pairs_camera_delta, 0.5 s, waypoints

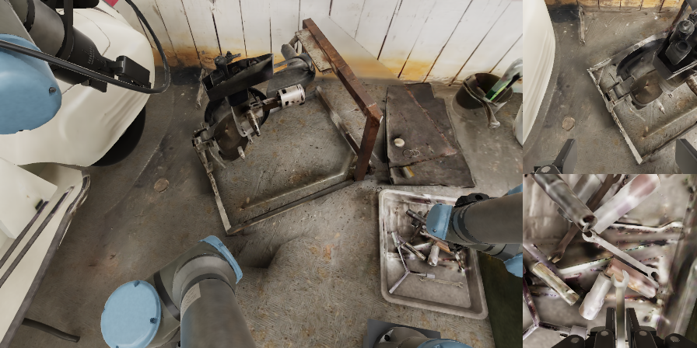R 592 224 810, 6 55 83, 100 -2 -6, 13. L -256 -164 507, 15 4 99, 99 8 -15, 88. Camera 944, -7 -49 -87

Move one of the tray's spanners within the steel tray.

R: position x=+7 y=+36 z=+13 rotation rx=+0.0 ry=+0.0 rz=-0.1 grip=-13
